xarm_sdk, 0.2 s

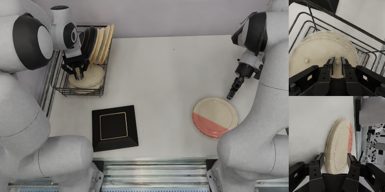R 353 -372 41, -74 49 -46, -40 23 89, 48. L 448 351 104, -30 2 -95, -38 92 14, 14. Camera -154 5 973, 48 3 -87, -1 -100 -4
right.set_servo_cartesian([353.3, -372.0, 41.3, 117.6, 1.4, -123.0])
right.set_gripper_position(483)
left.set_servo_cartesian([448.1, 351.2, 104.0, 171.9, -15.4, -155.4])
left.set_gripper_position(141)

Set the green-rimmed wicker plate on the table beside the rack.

right.set_gripper_position(484)
left.set_servo_cartesian([453.6, 350.1, 111.4, 171.9, -15.5, -155.4])
left.set_gripper_position(442)
